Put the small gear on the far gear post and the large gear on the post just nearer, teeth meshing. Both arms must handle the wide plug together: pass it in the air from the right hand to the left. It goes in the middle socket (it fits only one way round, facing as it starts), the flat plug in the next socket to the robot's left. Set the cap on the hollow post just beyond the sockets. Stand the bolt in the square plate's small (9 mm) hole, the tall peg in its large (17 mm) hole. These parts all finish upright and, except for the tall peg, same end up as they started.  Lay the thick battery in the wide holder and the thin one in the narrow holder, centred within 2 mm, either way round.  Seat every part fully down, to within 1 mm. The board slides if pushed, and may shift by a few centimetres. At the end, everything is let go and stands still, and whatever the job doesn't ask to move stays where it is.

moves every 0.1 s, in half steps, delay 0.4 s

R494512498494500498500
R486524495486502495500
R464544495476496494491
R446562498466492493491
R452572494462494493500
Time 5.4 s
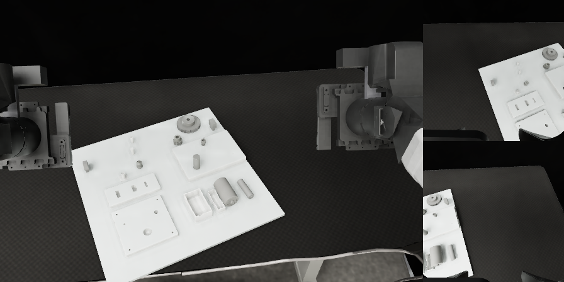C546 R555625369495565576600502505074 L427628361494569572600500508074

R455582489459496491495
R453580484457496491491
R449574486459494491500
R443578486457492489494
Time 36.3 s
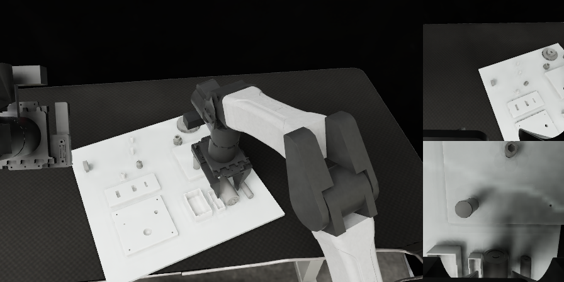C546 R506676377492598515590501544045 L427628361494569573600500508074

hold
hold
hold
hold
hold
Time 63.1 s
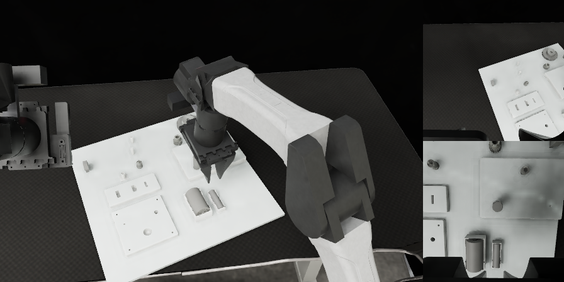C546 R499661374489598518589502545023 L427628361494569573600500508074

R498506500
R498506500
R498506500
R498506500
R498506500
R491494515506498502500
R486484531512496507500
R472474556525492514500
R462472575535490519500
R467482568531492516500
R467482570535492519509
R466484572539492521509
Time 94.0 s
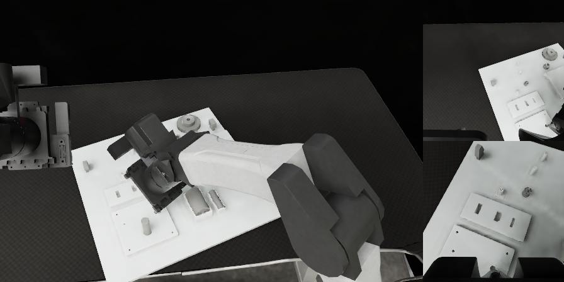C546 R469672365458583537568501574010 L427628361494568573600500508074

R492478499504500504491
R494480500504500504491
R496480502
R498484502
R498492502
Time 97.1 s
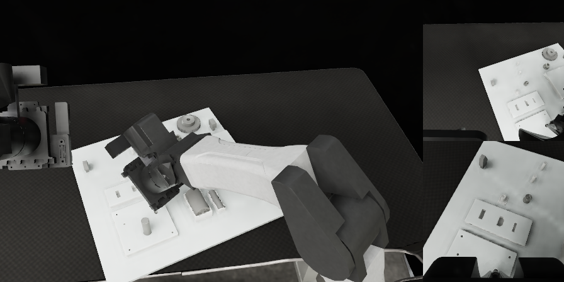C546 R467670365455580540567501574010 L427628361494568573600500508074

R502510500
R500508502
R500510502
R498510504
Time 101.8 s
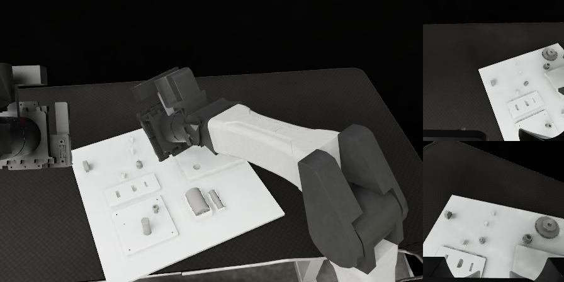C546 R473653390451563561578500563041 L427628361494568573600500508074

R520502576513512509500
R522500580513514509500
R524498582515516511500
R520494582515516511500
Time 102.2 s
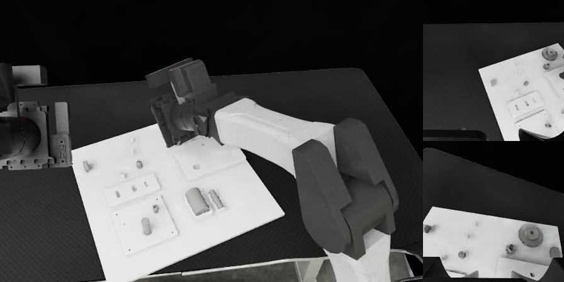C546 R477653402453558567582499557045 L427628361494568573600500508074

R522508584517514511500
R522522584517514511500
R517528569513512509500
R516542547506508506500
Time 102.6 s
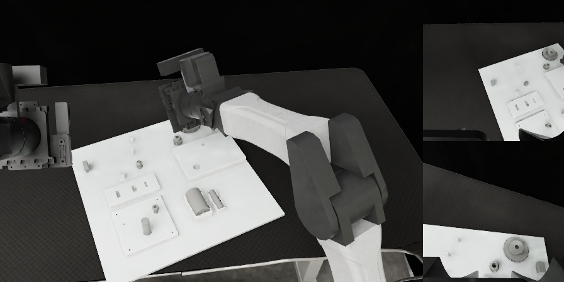C546 R480652414455552573585499552045 L427628361494568573600500508074

R512542527502506504500
R509538517502506504500
R507538513500504502500
R509542509
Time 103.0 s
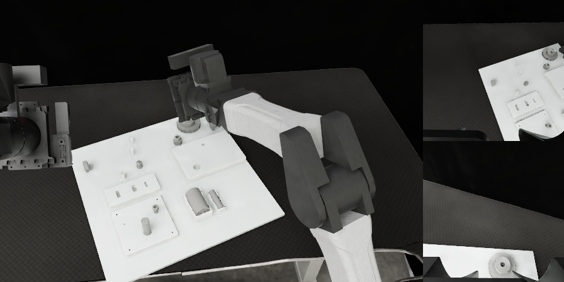C546 R483655425457546578588499548045 L427628361494568573600500508074

R512546505496504500500
R512548505496504500500
R514548503494504500500
R514548503494504500500
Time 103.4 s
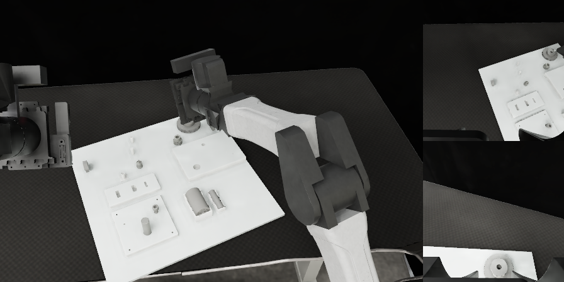C546 R483659427458544579588499547045 L427628361494568573600500508074

R516550503494506500500
R514544501496504500500
R512536501496504502500
R512532499
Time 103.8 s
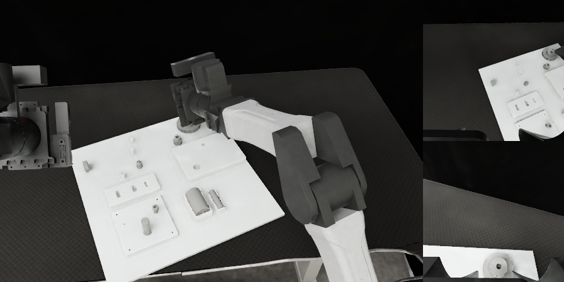C546 R483661428458545579588499547045 L427628361494568573600500508074

R512532499496504500500
R512534499496504500500
R512534497496504500500
R512534497494504500500
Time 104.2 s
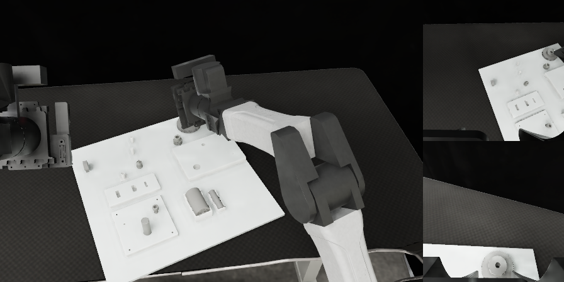C546 R484663428459546579588499547045 L427628361494568573600500508074

R510530495494504500500
R506522496
R502508496
hold
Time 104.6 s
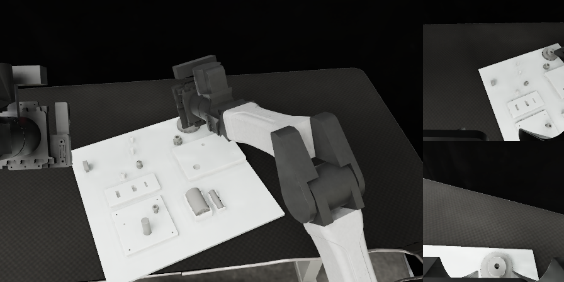C546 R484664429459545579589500546045 L427628361494568573600500508074

R500492502
R500494502
R500494500
R500494500
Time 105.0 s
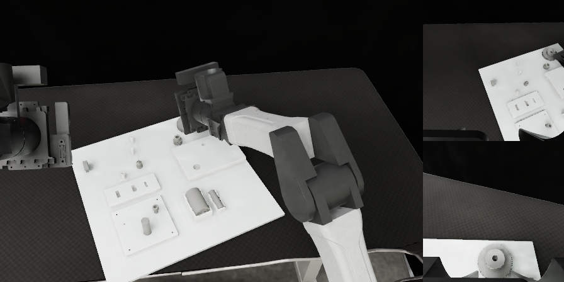C546 R485668428460548578589501545045 L427628361494568573600500508074

R500496500
R498496500
R498496500
R498496500
R498496500
R491506511498498500500
R486514523
R486514523496498498500
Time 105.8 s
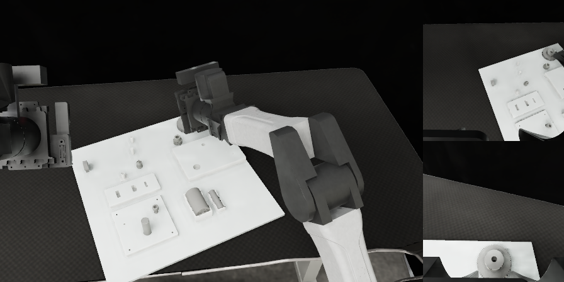C546 R486668428460547579589501545045 L427628361494568573600500508074

R486516525498498498500
R488514521498498500500
R486510523
R489508519500498500500
R493512510
R498516502
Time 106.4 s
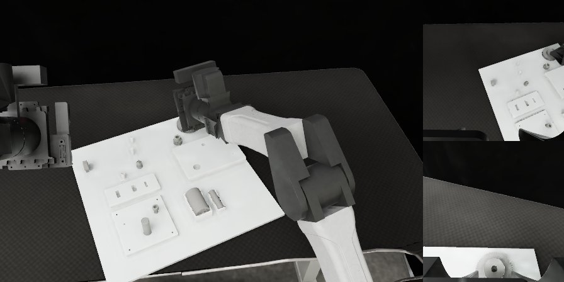C546 R484669432460546579589501545045 L427628361494568573600500508074

R498520502496498498500
R498524502
R498526502
R498520502
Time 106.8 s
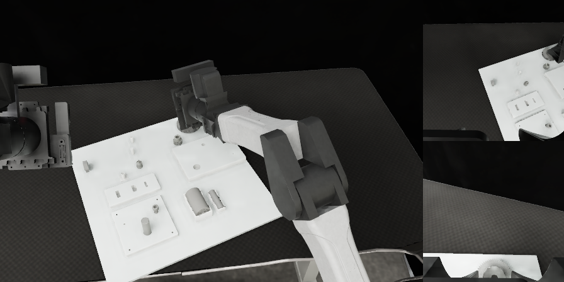C546 R482670435460545580589501545045 L427628361494568573600500508074

R498510502
R498506504
R498504504
R498504504
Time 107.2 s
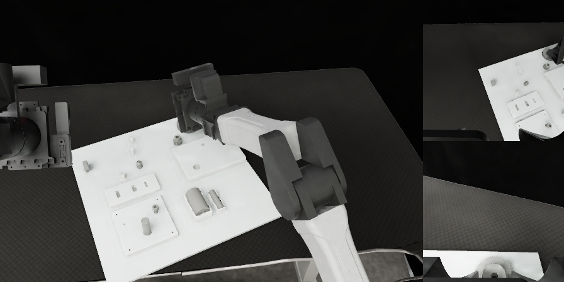C546 R482673434460546579589501545045 L427628361494568573600500508074

R496504504
R496504504
R498500504
R498494504
R498496502
R498496500
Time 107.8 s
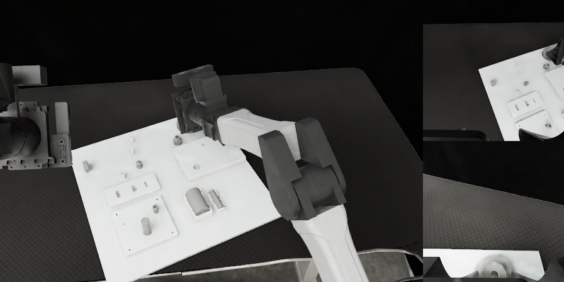C546 R483674434460547579589501545045 L427628361494568573600500508074

hold
hold
hold
R500500500498500498473
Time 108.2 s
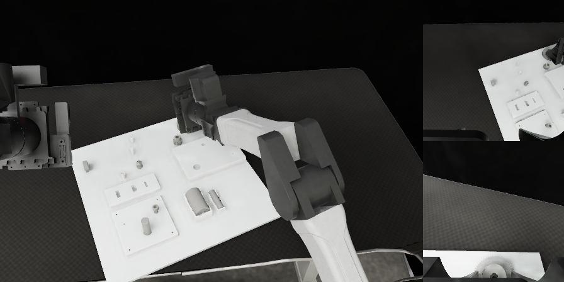C546 R482674435460546579589501545045 L427628361494568573600500508074

R500500500498500498473
R502502500498500498486
R502504498498500498489
R502506496498500498489
R502504498498500498489
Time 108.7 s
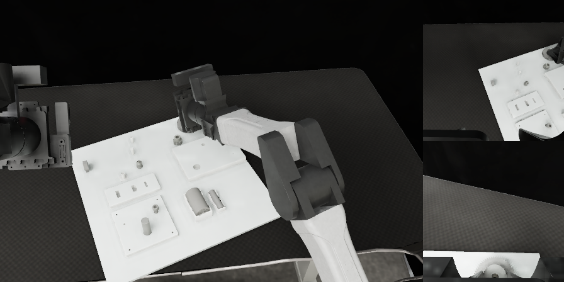C546 R482673435460546579589501545031 L427628361494568573600500508074

hold
hold
hold
hold
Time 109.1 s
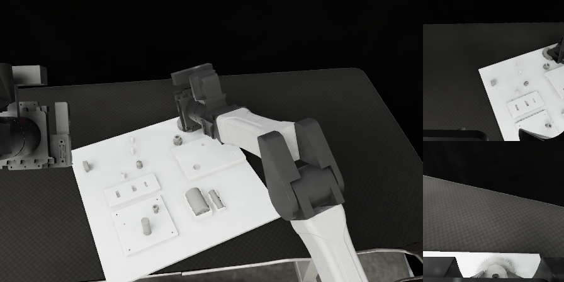C546 R482673435460546579589501545030 L427628361494568573600500508074

R500482500502500502490
R498462502506500504490
R498436504510500505490
R498410504514500507490
R492388497515498509490
R486368493517496509490
R464372475515492509490
R441384459513486509490
R434406451510486507490
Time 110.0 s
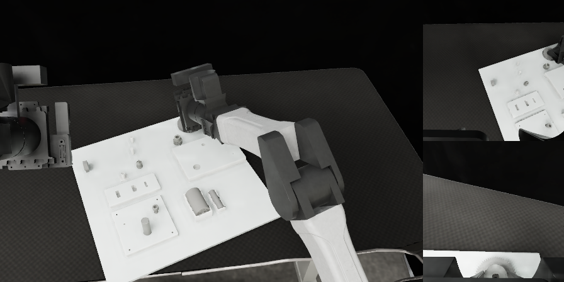C546 R482674435460547579589500545030 L427628361494568573600500508074

R419436434504482504490
R417456425500480502490
R425462426496480500490
R429462426496482502490
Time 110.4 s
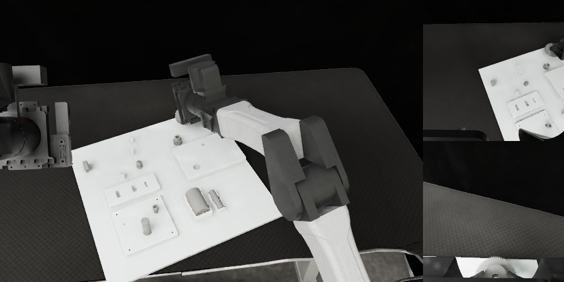C546 R480665434458544580589500546030 L427628361494568573600500508074

R431456429498482502490
R429452430500482504490
R428446438502482506490
R432440447505484508490
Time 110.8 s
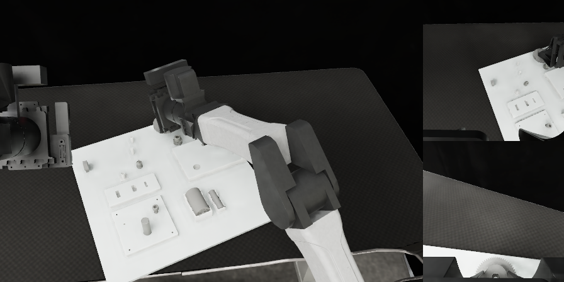C546 R467666424452546574584500554030 L427628361494568573600500508074

R443436460507488511490
R456444475509492511490
R465450483509494511490
R475454490509496511490
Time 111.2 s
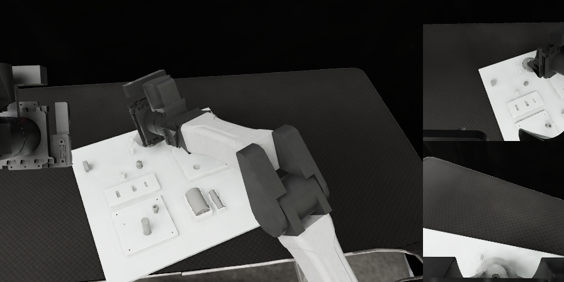C546 R457668415447550568579501561030 L427628361494568573600500508074

R481460492509498511490
R481466492507498511490
R481472490507498511490
R483478489505498508490
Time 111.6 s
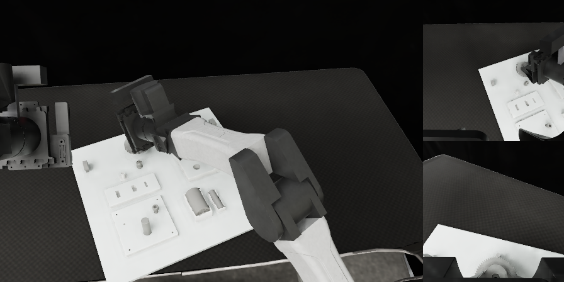C546 R452668411444550566577501564030 L427628361494568573600500508074

R483484489505498508490
R483488487503498508490
R485488489503498508490
R485486489503498508490
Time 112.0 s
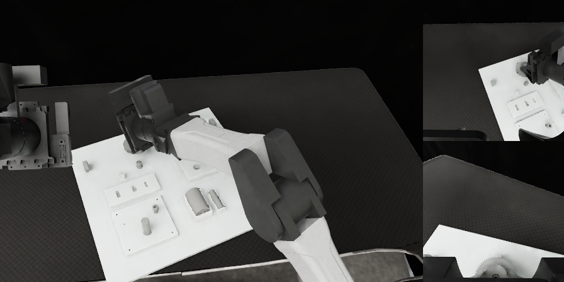C546 R451668411444550566576501565030 L427628361494568573600500508074

R485486489503498508490
R487484491503498508490
R487486491503498508490
R485484489505498508490
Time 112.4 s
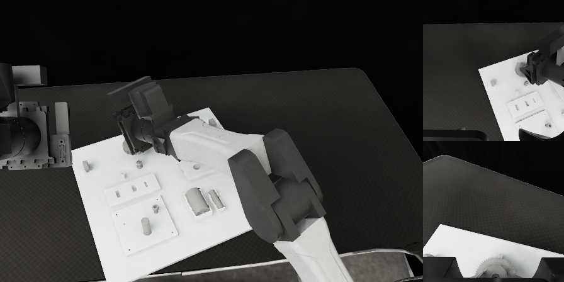C546 R451668410444550566576501565030 L427628361494568573600500508074

R487484491504498506490
R489478491504500506490
R494478494
R498480496
R502480500
R504478502
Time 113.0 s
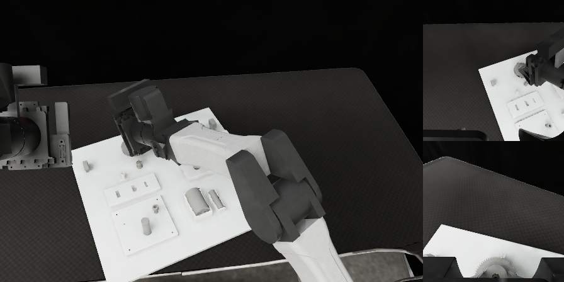C546 R450669410442548566576501565030 L427628361494568573600500508074

R502480504
R502484504
R504492504
R504498502
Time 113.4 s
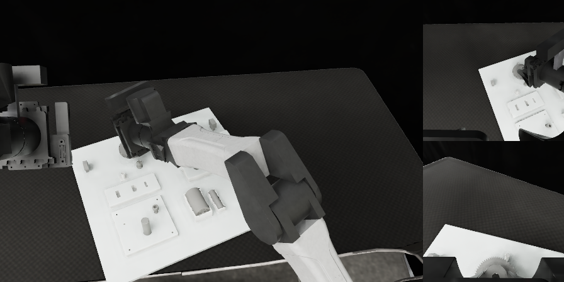C546 R449669409442548566576502566030 L427628361494568573600500508074

R504500502
R504500502
hold
R502506502
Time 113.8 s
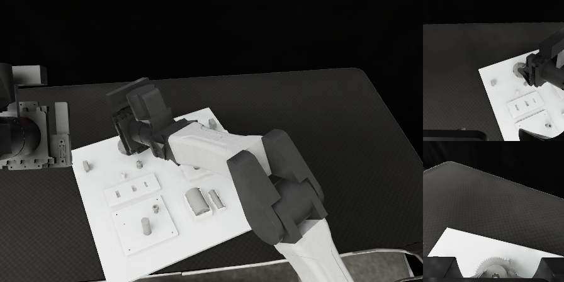C546 R449667409441546566576502565030 L427628361494568573600500508074

R500512502
R498516500498500500490
R498520500
R498524500
R500526502
R500530502
R500532502
R498532500
R498532500
R498532502
R500532502
R500532502
R498532500
R498530500
R500526502
R502528500
R502528498
R502522496
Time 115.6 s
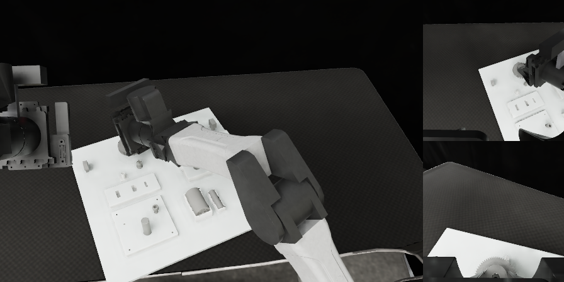C546 R448667409441546567576503565030 L427628361494568573600500508074

R502512498
hold
hold
hold
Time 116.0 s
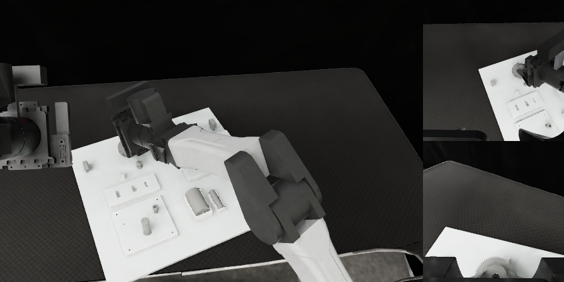C546 R448669409441546566576503565030 L427628361494568573600500508074

R500502500
R500508500
R500512500
R502518500
R502520500
R502522498
R500518498
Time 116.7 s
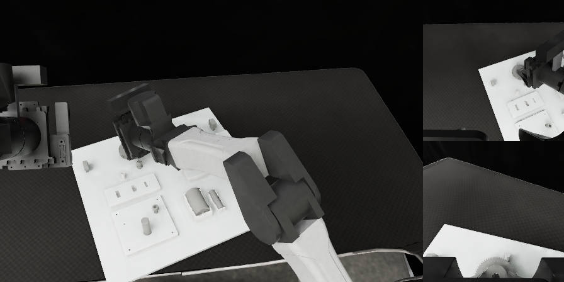C546 R448671409441547566576503565030 L427628361494568573600500508074

R500514498
R502510498
R502508500
R502508498
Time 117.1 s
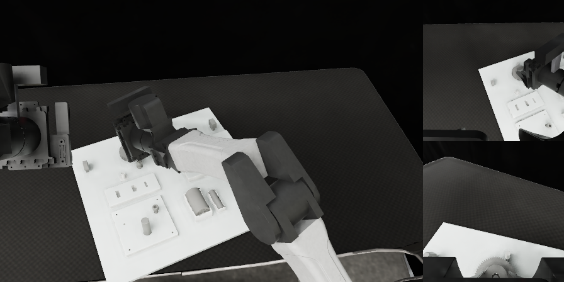C546 R449672409441546566576503565030 L427628361494568573600500508074

R500508498
R500506498
R500506498
R502504500
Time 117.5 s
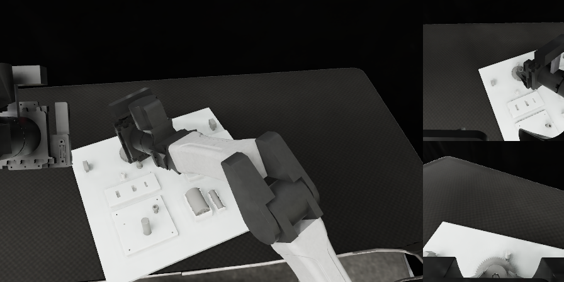C546 R449673409441546566576503565030 L427628361494568573600500508074

R502504500
hold
hold
hold
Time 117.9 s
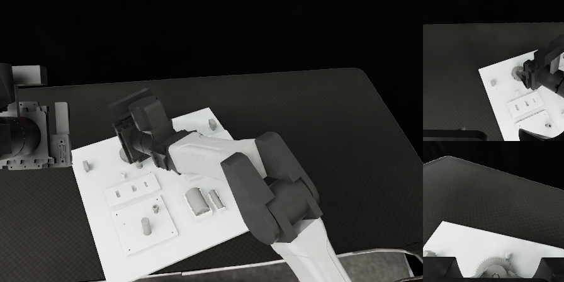C546 R449673409441546566576503565030 L427628361494568573600500508074

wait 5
R500500498498500500521
R500496498498500500521
R500496498498500500516
R500492498
R498476500502500502500
R498460500504500504500
R498436502508500507500
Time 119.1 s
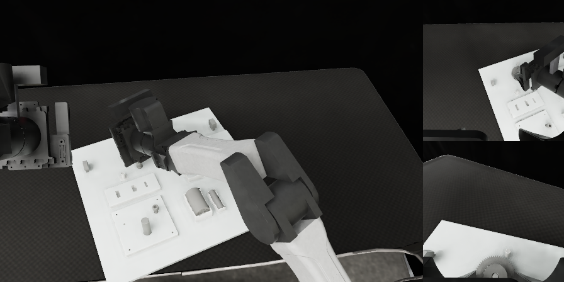C546 R449674409441547566576503565051 L427628361494568573600500508074

R498412502509500511500
R495384508515500515500
R493354512521502520500
R493356510521500518500
R521360514523506518500
R551376518523510516500
R575400518521514514500
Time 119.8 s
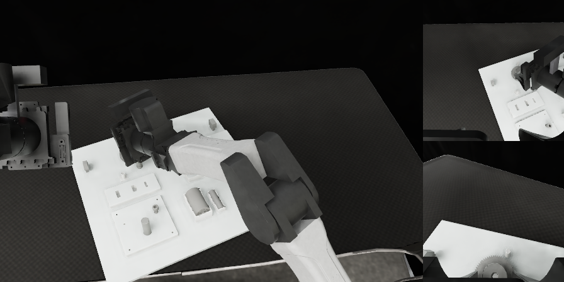C546 R449674409441546566576503565048 L427628361494568573600500508074

R590414529521518512500
R582416532521516512500
R578412532525516514500
R574404532529514514500
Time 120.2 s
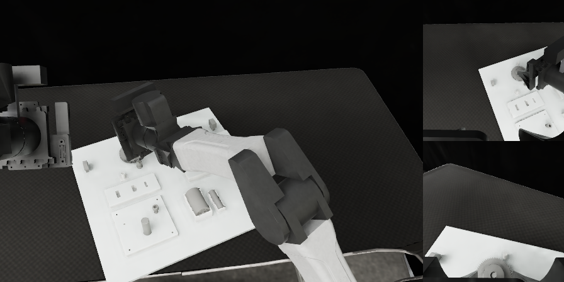C546 R452668408441544568576503564048 L427628361494568573600500508074

R560398529529512514500
R546408530527510512500
R534416527525508510500
R527428518521506508500
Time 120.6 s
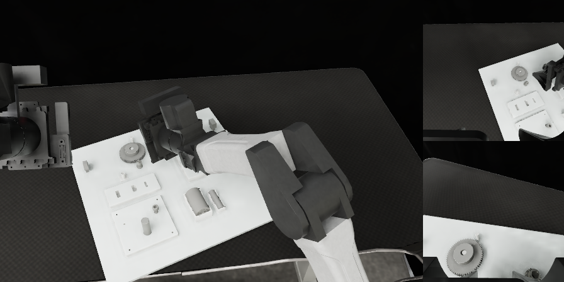C546 R466672409447545572581503558048 L427628361494568573600500508074

R523434516519504508500
R521432518519504508500
R525436516518504505500
R527442516516506503500
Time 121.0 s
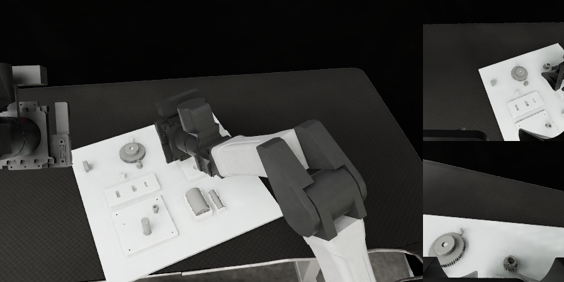C546 R474673410450544575584503555048 L427628361494568573600500508074

R527446514514506503500
R529450514514506501500
R531456512512506501500
R531456512510506501500
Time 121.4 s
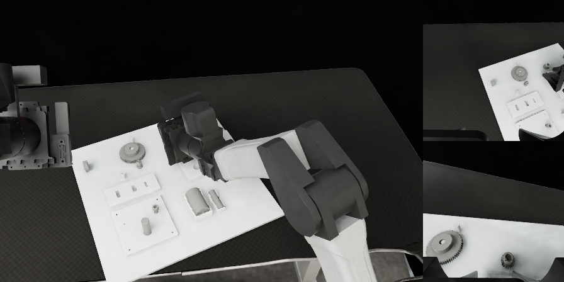C546 R475673410450542575584503554048 L427628361494568573600500508074

R531458512510506499500
R529458512508506499500
R527456512508506499500
R527458512508506499500
